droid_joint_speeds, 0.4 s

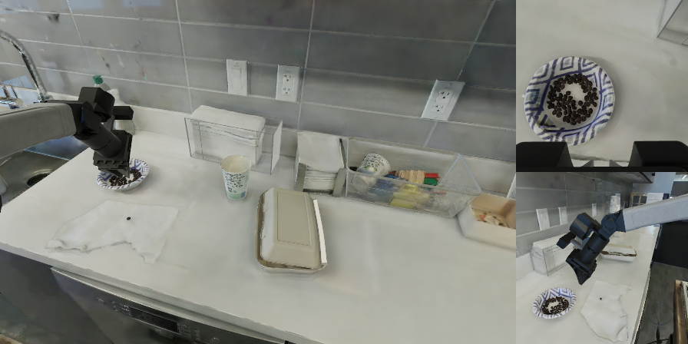R joints 17 120 104 -40 -1 -2, 481 148 99, 53 19 -83, 32 -95 -1, 17. Camera 53 -374 564, 75 24 -62, 32 -95 2

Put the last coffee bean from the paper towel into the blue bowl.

[-0.06, 0.36, 0.57, -0.92, 0.04, 0.09, 0.77]
